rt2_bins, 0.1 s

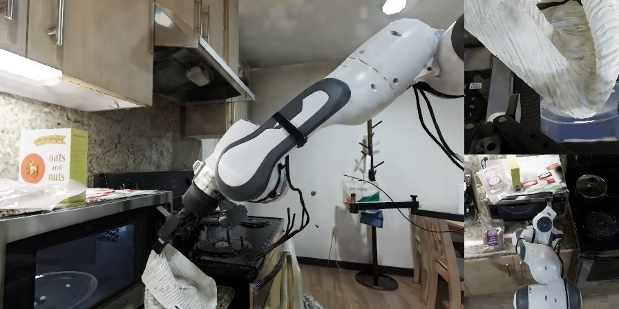R 726 70 183, 60 11 -79, -17 99 1, 88. Camera 321 517 367, 47 -88 5, -88 -47 0

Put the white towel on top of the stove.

0 128 128 128 128 128 128 118
